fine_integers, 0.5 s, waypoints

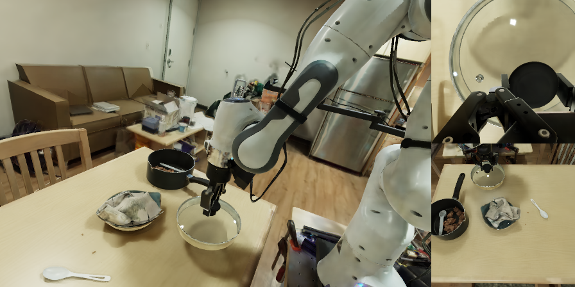R 407 -9 120, -1 -1 -100, 8 100 -1, 56. Camera 287 525 572, 25 -88 -40, -92 -35 20
40744,-942,12016,-1246,-31266,153,5552

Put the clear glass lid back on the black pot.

45605,-4708,29153,-1167,-32051,374,1522
